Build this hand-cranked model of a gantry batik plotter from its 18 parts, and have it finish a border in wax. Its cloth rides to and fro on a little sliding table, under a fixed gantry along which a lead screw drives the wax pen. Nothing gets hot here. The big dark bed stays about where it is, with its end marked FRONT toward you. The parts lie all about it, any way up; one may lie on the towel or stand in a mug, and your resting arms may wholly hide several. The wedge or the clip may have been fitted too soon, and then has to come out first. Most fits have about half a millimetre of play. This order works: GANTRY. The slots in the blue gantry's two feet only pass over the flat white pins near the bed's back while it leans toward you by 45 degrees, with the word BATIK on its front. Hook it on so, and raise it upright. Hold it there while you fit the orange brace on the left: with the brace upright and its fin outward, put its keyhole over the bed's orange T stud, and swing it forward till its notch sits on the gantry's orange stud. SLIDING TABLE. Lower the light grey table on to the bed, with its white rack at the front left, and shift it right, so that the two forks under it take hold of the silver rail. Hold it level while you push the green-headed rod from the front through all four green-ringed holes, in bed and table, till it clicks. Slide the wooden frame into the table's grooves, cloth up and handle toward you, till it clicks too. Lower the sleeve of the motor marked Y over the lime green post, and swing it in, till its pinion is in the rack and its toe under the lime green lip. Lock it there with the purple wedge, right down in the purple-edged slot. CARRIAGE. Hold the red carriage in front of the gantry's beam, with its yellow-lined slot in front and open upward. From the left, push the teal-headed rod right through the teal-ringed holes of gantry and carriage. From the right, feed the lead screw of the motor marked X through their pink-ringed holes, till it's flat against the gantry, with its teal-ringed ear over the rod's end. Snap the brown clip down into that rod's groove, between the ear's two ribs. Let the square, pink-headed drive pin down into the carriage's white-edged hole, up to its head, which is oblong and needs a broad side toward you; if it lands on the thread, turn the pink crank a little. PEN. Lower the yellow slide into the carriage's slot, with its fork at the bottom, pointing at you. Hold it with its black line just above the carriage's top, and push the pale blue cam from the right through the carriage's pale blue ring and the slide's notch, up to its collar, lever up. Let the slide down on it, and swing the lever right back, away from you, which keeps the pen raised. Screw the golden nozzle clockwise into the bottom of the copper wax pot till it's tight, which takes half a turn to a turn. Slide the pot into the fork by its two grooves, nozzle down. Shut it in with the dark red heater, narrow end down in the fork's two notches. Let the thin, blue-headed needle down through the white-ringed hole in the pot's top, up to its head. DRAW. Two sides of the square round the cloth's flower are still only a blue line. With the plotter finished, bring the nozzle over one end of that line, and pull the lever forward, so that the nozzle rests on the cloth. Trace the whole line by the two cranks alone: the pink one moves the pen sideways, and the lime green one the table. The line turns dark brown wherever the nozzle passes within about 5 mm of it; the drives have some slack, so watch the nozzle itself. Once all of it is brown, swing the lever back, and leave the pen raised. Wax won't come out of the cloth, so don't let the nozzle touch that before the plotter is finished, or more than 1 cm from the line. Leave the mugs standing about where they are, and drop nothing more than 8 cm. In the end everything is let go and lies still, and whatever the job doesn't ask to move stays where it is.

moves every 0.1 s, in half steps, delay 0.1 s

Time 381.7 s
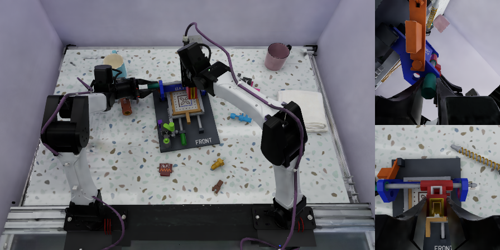C561 R503695407486567573599501517032 L473708407581536546492429570018

L501502503503494503490
R504500500 L501502503503494503490
L501502503503494503490
L501502503503494503490
L501502503503494503490
L501502503501494503490
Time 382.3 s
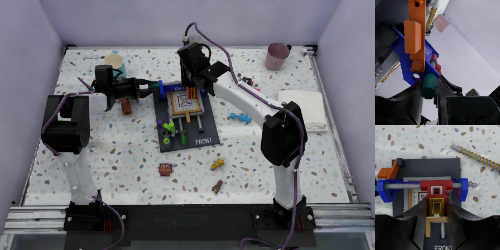C561 R503695407486567573599501517032 L473708407581536546492428569018

L501502503500494504490
L501502503498494504490
L501502503498494504490
L501502503498494504490
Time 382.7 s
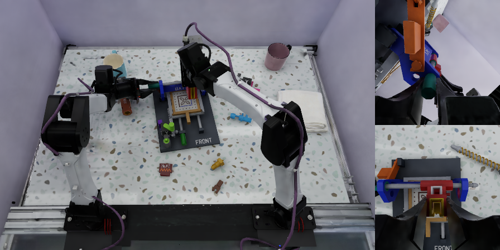C561 R503695407486567573599501517032 L473708407581535547492428569018

L501502503498494504490
R503500499501500498519 L501502503497494503490
R503500499501500498519 L501502503497494503490
R503500499501500498518 L501502503497494503490
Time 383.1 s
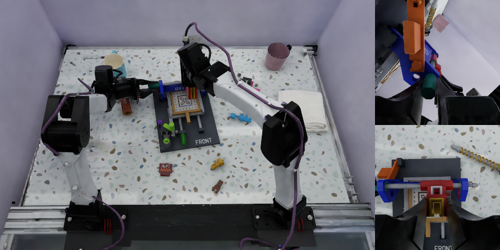C561 R501694407484566574598503519048 L473708407581535547491428568018

R513510499498504495500 L501500503497494503490
R522524501495506491500 L501500503498494504490
R523530501493506491500 L501500503498494504490
R522530501493506491500 L501500503498494504490
